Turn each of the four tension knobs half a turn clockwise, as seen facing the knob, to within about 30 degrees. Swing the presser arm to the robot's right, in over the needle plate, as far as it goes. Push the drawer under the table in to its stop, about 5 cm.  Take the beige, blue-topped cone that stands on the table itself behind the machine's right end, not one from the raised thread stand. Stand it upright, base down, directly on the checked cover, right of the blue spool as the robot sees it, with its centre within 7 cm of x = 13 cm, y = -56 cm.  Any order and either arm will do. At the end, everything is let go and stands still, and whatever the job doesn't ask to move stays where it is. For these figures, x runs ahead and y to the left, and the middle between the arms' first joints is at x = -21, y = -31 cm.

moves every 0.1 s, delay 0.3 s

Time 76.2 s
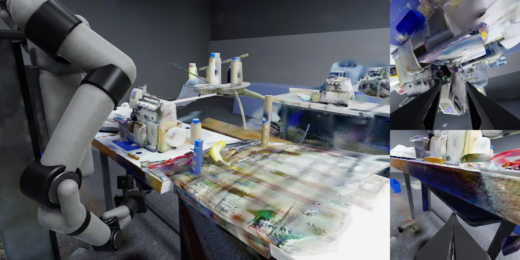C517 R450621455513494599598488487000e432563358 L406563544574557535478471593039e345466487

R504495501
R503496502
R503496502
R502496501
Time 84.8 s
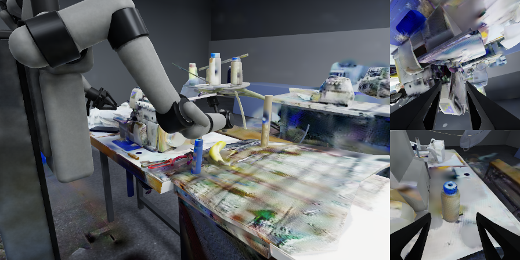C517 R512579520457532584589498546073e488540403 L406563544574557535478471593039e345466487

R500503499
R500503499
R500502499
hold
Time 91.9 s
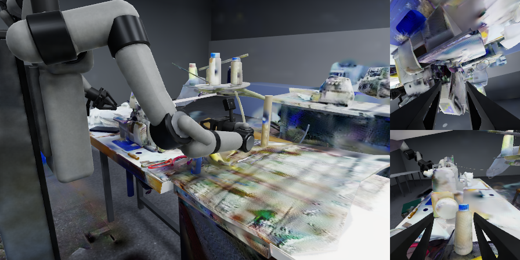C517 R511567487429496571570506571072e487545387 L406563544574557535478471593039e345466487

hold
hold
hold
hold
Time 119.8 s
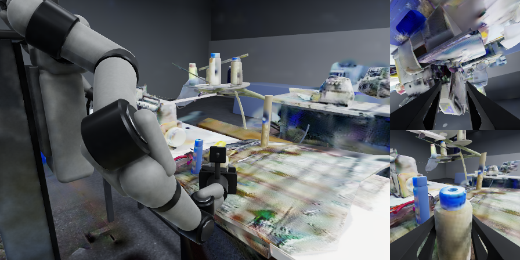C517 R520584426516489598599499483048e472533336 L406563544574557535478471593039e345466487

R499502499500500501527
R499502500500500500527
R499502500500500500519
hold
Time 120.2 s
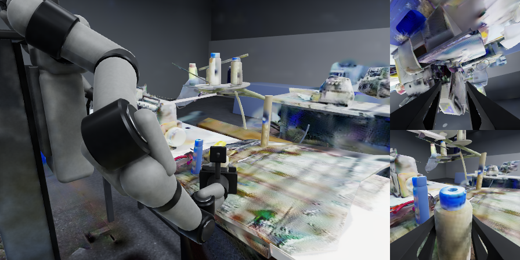C517 R520584426516490598599499483054e473533336 L406563544574557535478471593039e345466487

hold
hold
hold
R497496486
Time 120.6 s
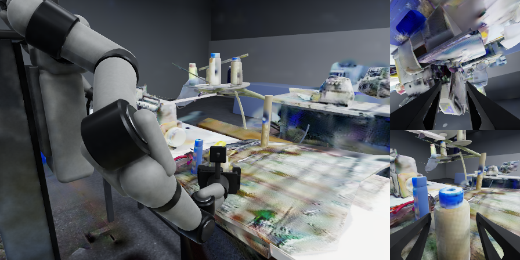C517 R520584426516489598599499483072e473531335 L406563544574557535478471593039e345466487

R495491472
R496493478
R497492482
R497488480
R496490478500499500500
R497495488
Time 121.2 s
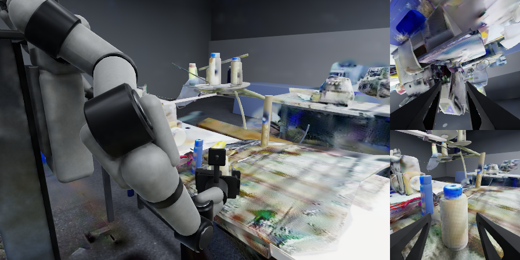C517 R518582417516489598599499483072e476525333 L406563544574557535478471593039e345466487

R496495491
R498493490
R498494490501499499500
R498494492
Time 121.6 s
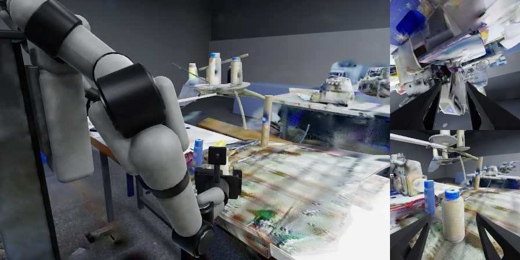C517 R518579411516489598599499484072e479519333 L406563544574557535478471593039e345466487

R498495493
R499496493
R499495494
R499496494
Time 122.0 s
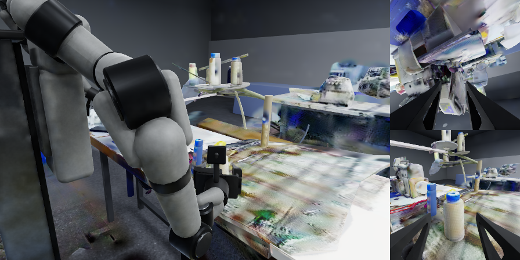C517 R517577408515488598599499485072e481517334 L406563544574557535478471593039e345466487

R499497494
R499497496
R499498498
R500498499
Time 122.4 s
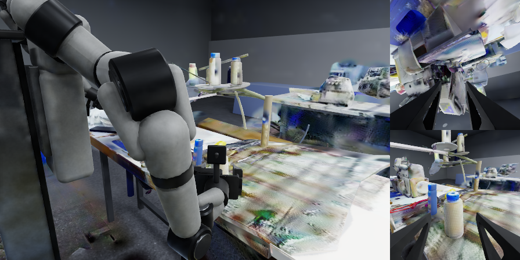C517 R517576406515488598599498485072e482515335 L406563544574557535478471593039e345466487

hold
hold
hold
hold
hold
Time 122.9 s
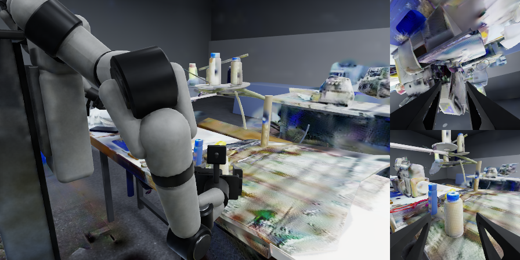C517 R517576405515489598599498485072e483514335 L406563544574557535478471593039e345466487

hold
hold
hold
hold
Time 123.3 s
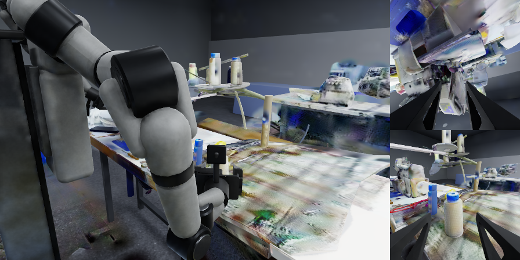C517 R517576405515488598599498485072e483514335 L406563544574557535478471593039e345466487

hold
hold
hold
hold
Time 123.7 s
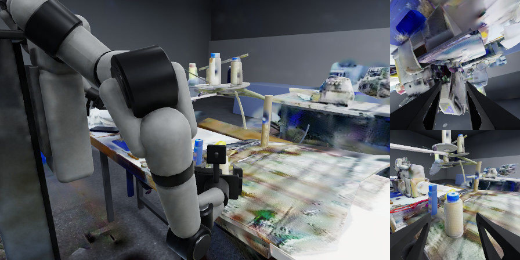C517 R517576405515488598599498485072e483514335 L406563544574557535478471593039e345466487

hold
hold
hold
hold
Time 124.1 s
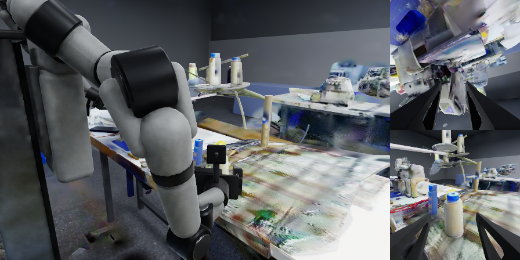C517 R517576405515488598599498485072e483514335 L406563544574557535478471593039e345466487

done
